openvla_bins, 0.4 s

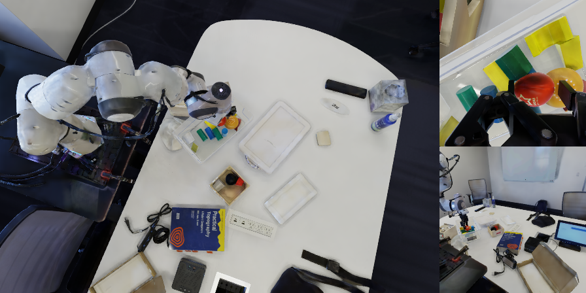R 4 -134 1412, 0 19 98, 97 -22 5, 60. Camera 1423, 0 -19 -98

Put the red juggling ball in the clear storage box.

128 128 128 128 128 128 178
